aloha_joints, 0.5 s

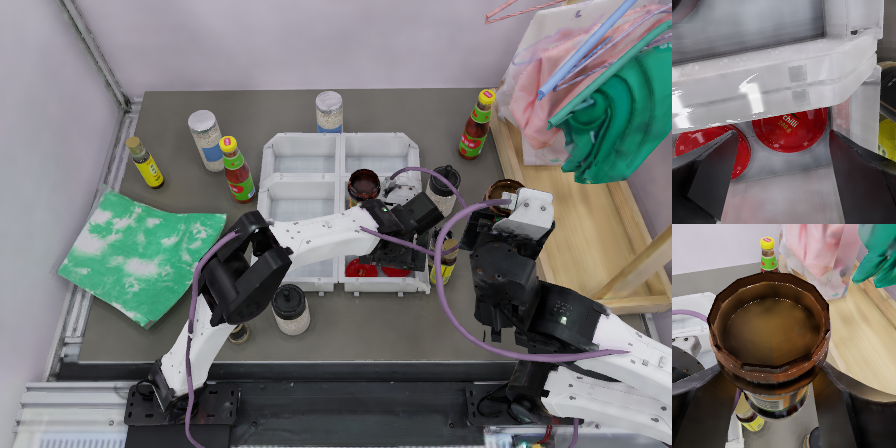R joints 60 40 41 -19 73 17, 232 -231 289, 96 -24 -11, -24 -97 0, 57. L joints -58 126 95 -38 -18 -45, 281 -88 33, 44 -13 -89, -17 -98 6, 73. Camera -166 7 969, 49 2 -87, 0 -100 -2
[-1.013, 2.199, 1.662, -0.665, -0.312, -0.787, 0.84, 1.040, 0.702, 0.712, -0.326, 1.278, 0.305, 0.66]

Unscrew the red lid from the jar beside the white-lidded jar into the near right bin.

[-1.002, 2.026, 1.745, -0.836, -0.362, -0.747, 0.84, 1.038, 0.706, 0.707, -0.296, 1.262, 0.291, 0.19]
